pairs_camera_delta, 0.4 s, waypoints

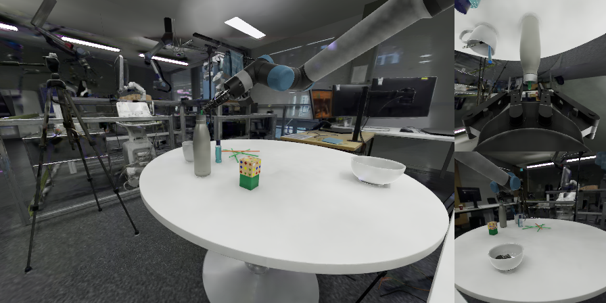R -78 -163 612, -79 61 -6, 26 26 -93, 36. Camera 270, 1 -97 -26

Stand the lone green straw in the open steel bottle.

position x=+26 y=-27 z=+1 rotation rx=+0.1 ry=+0.2 rz=+0.1 grip=+37
